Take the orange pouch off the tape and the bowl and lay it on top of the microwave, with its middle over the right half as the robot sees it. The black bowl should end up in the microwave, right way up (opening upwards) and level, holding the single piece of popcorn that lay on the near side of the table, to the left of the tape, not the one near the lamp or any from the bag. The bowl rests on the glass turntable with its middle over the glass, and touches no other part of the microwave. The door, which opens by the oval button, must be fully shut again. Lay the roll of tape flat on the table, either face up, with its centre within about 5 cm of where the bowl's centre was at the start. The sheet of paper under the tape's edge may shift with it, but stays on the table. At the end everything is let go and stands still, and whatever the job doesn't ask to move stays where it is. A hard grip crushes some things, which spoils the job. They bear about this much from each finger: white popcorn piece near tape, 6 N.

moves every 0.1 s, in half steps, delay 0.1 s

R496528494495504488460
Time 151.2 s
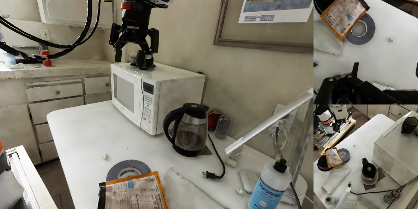C523 R481520367490599492411494546088e391441303

R491558487490506475460
R489562487490506473460
R483574481488508465468
R482576475487510461478
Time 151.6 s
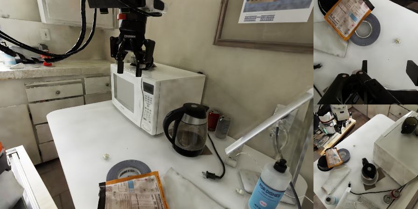C523 R480527367497599488412503547059e389441302

R488564475490510465488
R486570473489510463500
R488574473489510459500
R492562474491510462500
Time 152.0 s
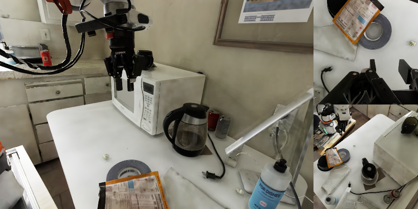C523 R478538364512598482415519549042e383443300

R488570475491510460500
R490574473489510459500
R492562476492508464500
R490568477489510463500
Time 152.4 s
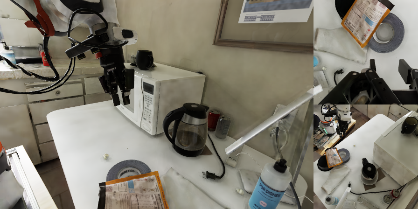C523 R476548362526594476421534551042e378444300

R492572476489510461500
R495560478492508464500
R493570478490508465500
R493578480489510463500
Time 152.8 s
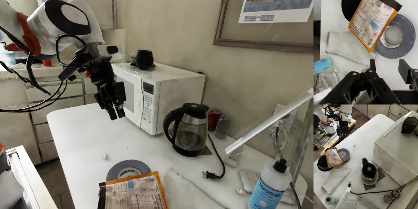C523 R474559358542585469432552551042e374444305

R495568486490508469500
R491580487490508469500
R491586487490510467500e581474601
R493576492492508472500e588476590
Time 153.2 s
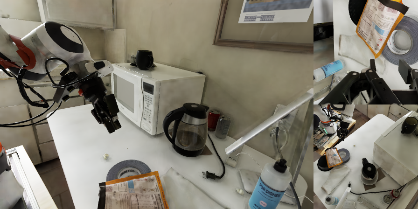C523 R472568355556574462445567550042e375443314

R483584487488508477500
R479584481484508477500
R483572483485508479500
R475576484481506481500
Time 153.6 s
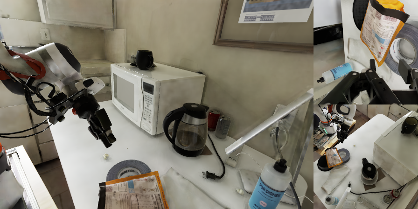C523 R470577351564563456456577546042e384441324

R473574480479506483500
R468576478477506486500
R475564490483504493500
R476560494486504497500
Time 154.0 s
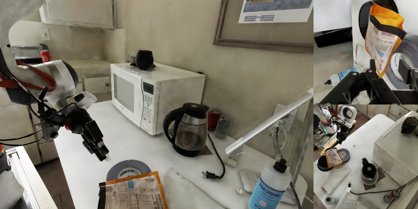C523 R466585345570550449466586538042e405441336

R480550493488504495500
R481542491487502493500
R483538491487500493500
R485532493490500495500
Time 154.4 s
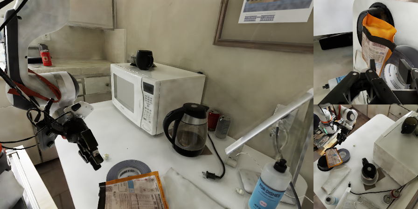C523 R463591342570545444468589532042e423447344

R490528495492500495500
R494524494492500495500
R496522496491500493500
R496520494491500493500
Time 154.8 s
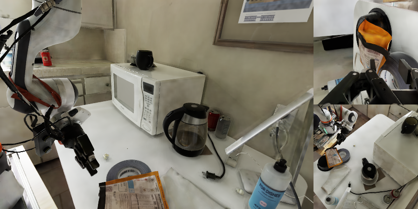C523 R460595340570541442469591527042e433453350

R496518496494500494500
R498516500496498494500
R502510504
R504506504
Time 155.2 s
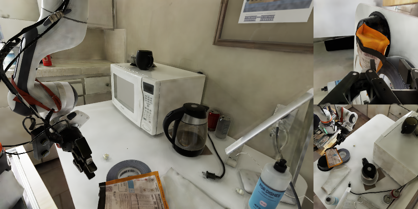C523 R459597339570539440470592525042e436456353

R506504506
R508502505
R506504504
R502504502
